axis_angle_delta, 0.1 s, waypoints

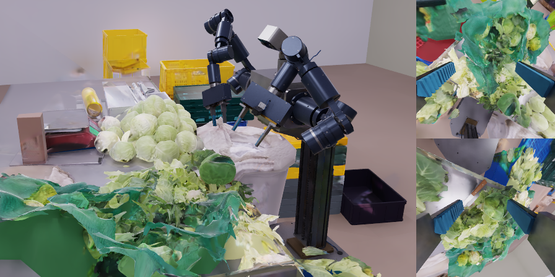R 249 -100 264, 5 46 -89, -32 85 42, 67. L 365 433 392, 58 0 -82, 49 -80 35, 92. Camera 953 1675 880, -32 -88 -34, -94 34 0

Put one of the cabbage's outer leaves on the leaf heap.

right position: 1.5 9.0 -5.5; rotation: 0.43 0.35 -0.83 25.7; gripper: 6.7
left position: 0.0 0.0 0.0; gripper: 9.2
